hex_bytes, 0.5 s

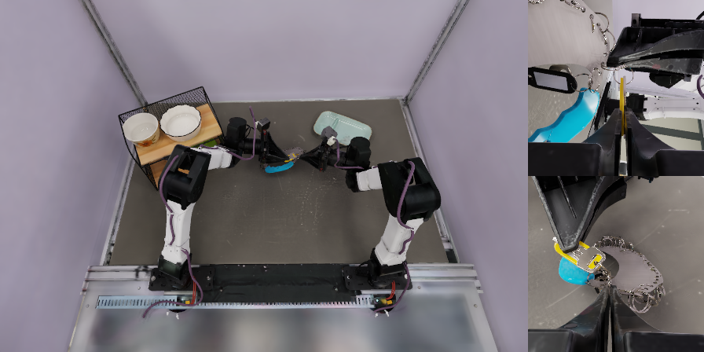R 112 849 553, -91 9 40, 40 4 92, 2. L 48 839 545, 99 17 2, 17 -99 1, 4. Camera 960, -3 87 49, 100 3 0

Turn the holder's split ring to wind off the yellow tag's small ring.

80180680680A802801FFF8107E77C3800800800FFB
